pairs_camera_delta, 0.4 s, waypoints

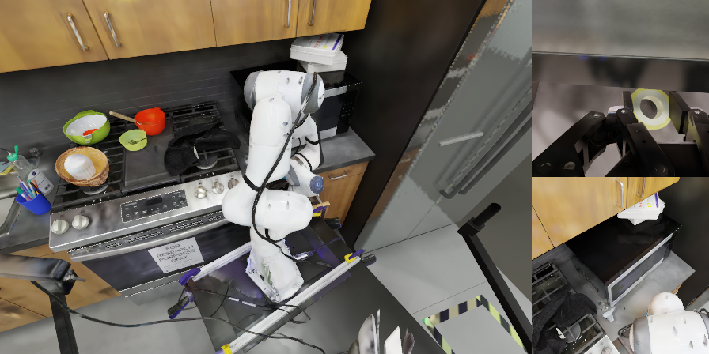R 81 67 1278, -33 11 94, 91 -21 35, 39. Camera 1039, 0 -68 -74

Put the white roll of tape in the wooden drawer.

position x=-7 y=+2 z=+16 rotation rx=+0.0 ry=-0.1 rz=+0.0 grip=-38
